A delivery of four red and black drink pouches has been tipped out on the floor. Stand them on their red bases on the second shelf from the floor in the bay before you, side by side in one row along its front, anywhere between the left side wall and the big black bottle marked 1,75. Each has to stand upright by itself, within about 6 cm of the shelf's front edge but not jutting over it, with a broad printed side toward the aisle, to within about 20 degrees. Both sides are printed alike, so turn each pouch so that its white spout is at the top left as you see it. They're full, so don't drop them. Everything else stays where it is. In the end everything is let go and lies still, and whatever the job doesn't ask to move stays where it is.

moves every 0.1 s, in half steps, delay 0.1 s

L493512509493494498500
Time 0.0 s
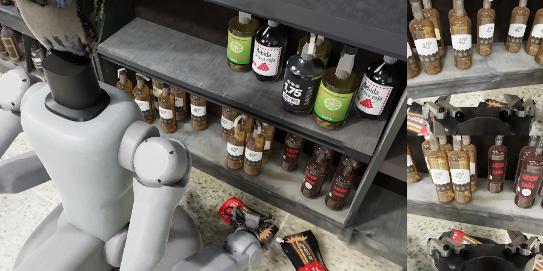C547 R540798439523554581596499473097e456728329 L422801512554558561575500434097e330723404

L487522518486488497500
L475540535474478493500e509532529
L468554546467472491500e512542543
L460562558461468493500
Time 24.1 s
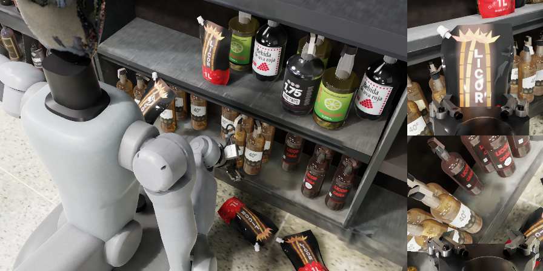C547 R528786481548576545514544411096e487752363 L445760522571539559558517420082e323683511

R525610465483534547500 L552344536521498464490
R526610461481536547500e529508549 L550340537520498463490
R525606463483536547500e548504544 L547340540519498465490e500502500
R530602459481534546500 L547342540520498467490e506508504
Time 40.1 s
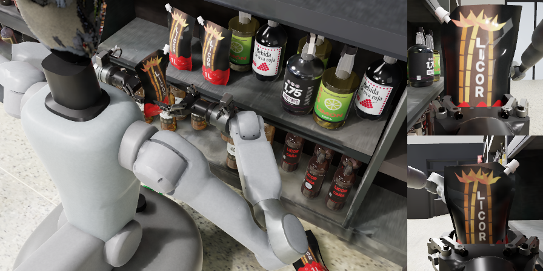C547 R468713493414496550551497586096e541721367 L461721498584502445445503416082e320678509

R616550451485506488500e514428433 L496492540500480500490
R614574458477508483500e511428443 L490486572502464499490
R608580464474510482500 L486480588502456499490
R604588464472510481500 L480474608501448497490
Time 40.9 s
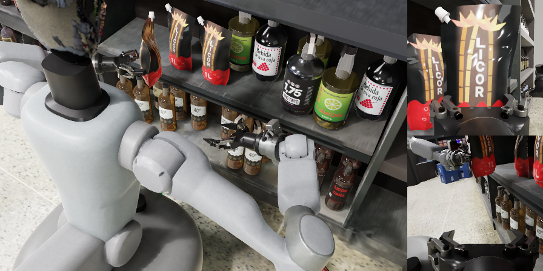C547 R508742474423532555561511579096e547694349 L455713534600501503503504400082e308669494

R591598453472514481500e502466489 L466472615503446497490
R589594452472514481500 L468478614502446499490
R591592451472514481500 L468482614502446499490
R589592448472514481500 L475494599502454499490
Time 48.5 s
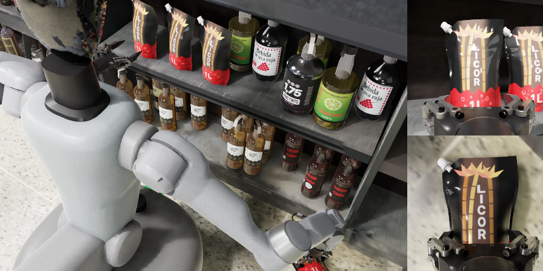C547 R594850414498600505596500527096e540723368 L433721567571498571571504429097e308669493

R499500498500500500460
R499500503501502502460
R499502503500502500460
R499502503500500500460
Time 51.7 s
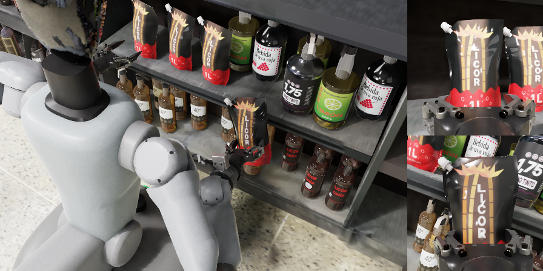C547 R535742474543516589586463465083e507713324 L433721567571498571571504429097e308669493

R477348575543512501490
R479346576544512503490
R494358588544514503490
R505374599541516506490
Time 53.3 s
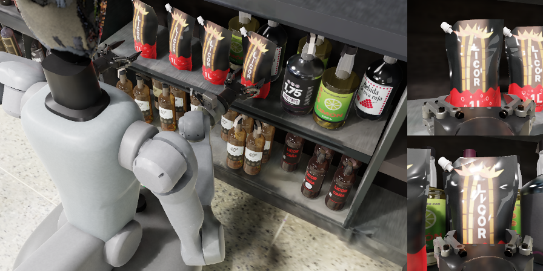C547 R539714521566483573573496432083e494756386 L433721567571498571571504429097e308669493

R501476497
R501484497
R501490497
R501494497
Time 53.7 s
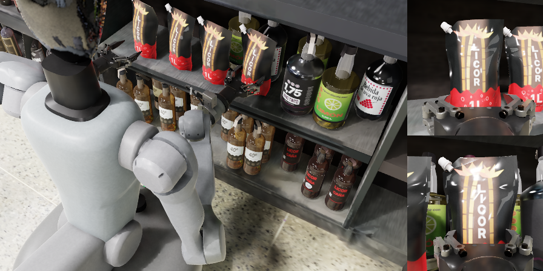C547 R539711521566480573573496432083e495756386 L433721567571498571571504429097e308669493

R502496499
hold
hold
hold
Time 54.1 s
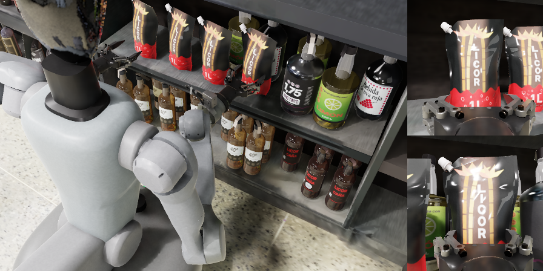C547 R540711521566480572573496432083e495756386 L433721567571498571571504429097e308669493

hold
R500506500
R500512500
R500516500
R500524500e525492493
R500524500e531490493
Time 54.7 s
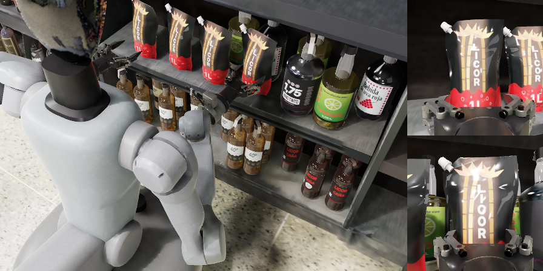C547 R540711521566479572573497432083e495756386 L433721567571498571571504429097e308669493

R498520505
R496520506
R497520503
R499520503e516494496
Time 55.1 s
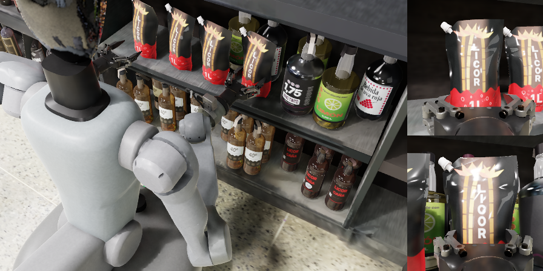C547 R540713521566479572573496432083e499755384 L433721567571498571571504429097e308669493

R499522503e519494495
R498524505
R497520503
R499524503
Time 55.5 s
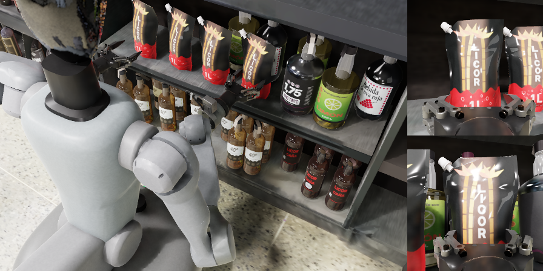C547 R540715521566478572573497432083e501754384 L433721567571498571571504429097e308669493

R500500500500500500490
hold
hold
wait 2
R500502500500500500515
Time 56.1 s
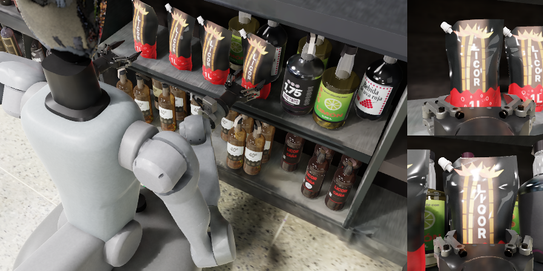C547 R540715521566478572573497432083e501754384 L433721567571498571571504429097e308669493

R500502500500500500515
R500502500500500500513
R501520502
R501524504
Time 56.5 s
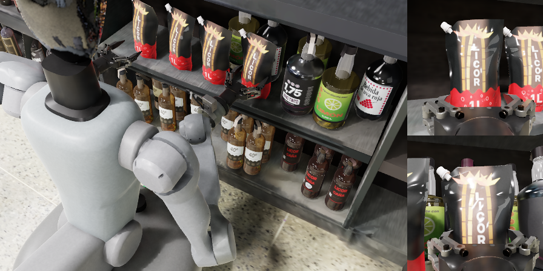C547 R540712520566476571573498432096e501754384 L433721567571498571571504429097e308669493

R501520502
R499512503
R484512487
R470512471
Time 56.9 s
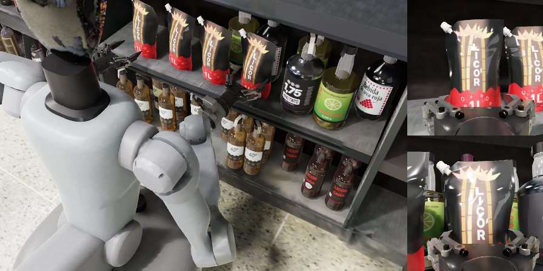C547 R540715520566477571573497431096e501754383 L433721567571498571571504429097e308669493

R447512449
R433512435
R435516439
R444512448
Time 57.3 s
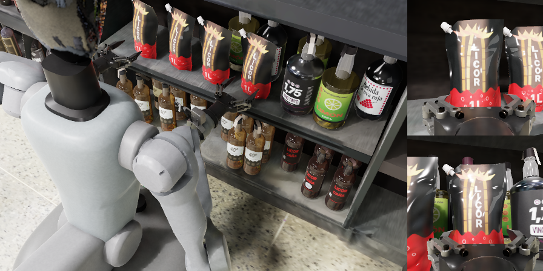C547 R530718509567478571572497431096e497753373 L433721567571498571571504429097e308669493

R461504465
R475502479
R488498490
R494498496
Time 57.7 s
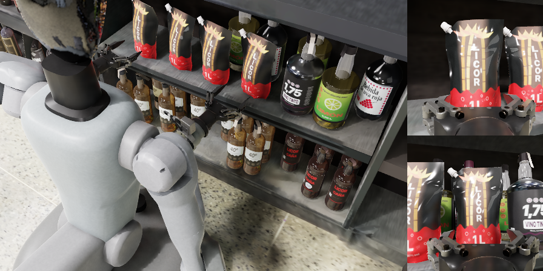C547 R523720503566478572573497432096e495752366 L433721567571498571571504429097e308669493

R497496499
R499496498
R499496498
hold
hold
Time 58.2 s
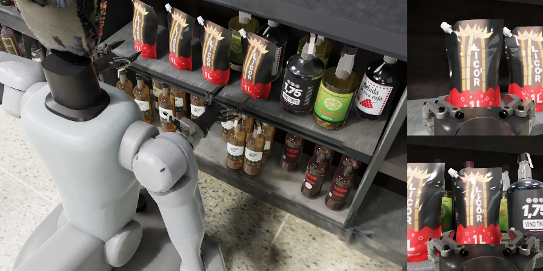C547 R523720503566478572573497432096e495752366 L433721567571498571571504429097e308669493

hold
hold
hold
hold
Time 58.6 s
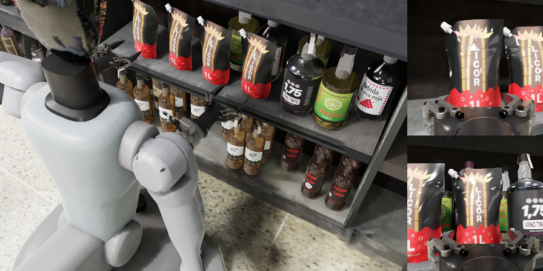C547 R523720503566478572573497432096e495752366 L433721567571498571571504429097e308669493

hold
hold
hold
hold
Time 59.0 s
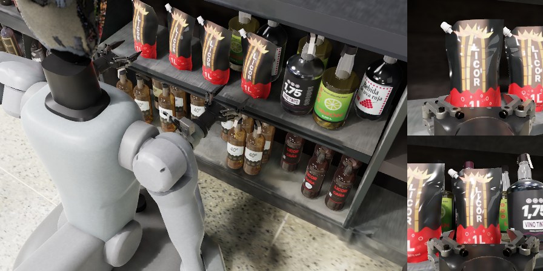C547 R523720503566478572573497432096e495752366 L433721567571498571571504429097e308669493

hold
hold
hold
hold
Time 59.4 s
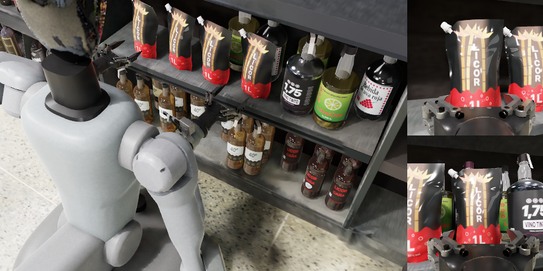C547 R523720503566478572573497432096e495752366 L433721567571498571571504429097e308669493

done
